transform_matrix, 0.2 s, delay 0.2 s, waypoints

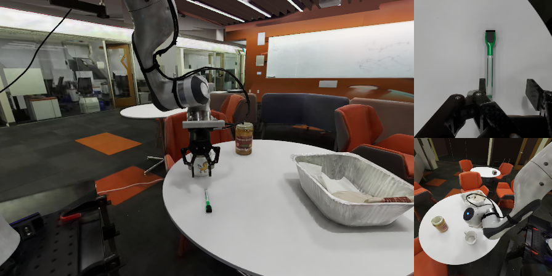R 517 122 80, -22 -40 -89, -90 44 2, 55. Camera 214 -420 422, 49 81 -32, 85 -53 -3
matrix: -0.382 -0.898 -0.218 0.517 -0.804 0.439 -0.401 0.122 0.456 0.022 -0.890 0.080; gripper: 0.055

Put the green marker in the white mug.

matrix: -0.372 -0.908 -0.192 0.530 -0.808 0.419 -0.415 0.124 0.457 0.001 -0.889 0.062; gripper: 0.054
